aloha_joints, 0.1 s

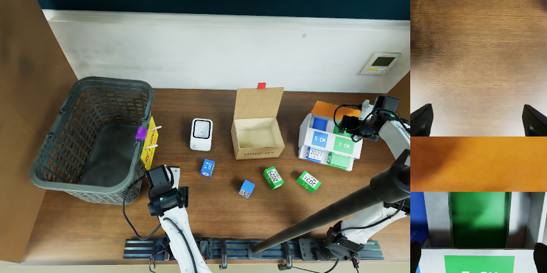R joints -22 103 78 -34 -3 -3, 427 -411 153, 51 -14 -85, -27 -96 0, 94. L joints 24 41 29 -54 9 22, 166 294 104, 42 1 -91, 2 -100 0, 75. Camera -119 211 940, 54 -3 -84, 0 -100 4
[0.415, 0.717, 0.498, -0.939, 0.158, 0.385, 0.76, -0.389, 1.798, 1.365, -0.596, -0.054, -0.056, 0.95]

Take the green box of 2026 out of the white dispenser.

[0.415, 0.717, 0.498, -0.939, 0.158, 0.385, 0.76, -0.390, 1.796, 1.358, -0.596, -0.052, -0.056, 0.94]
